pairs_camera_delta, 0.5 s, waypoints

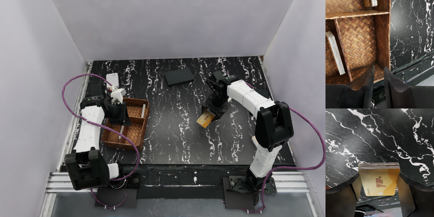R 231 33 988, -6 45 89, 75 61 -26, 54. L -161 65 918, 50 15 85, 86 -9 -50, 15. Camera 966, -3 -51 -86

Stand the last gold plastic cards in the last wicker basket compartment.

R: position x=-38 y=-15 z=-33 rotation rx=+1.4 ry=-13.3 rz=-12.5 grip=-14 | L: position x=+89 y=-23 z=-4 rotation rx=-4.5 ry=+16.2 rz=-8.4 grip=+27
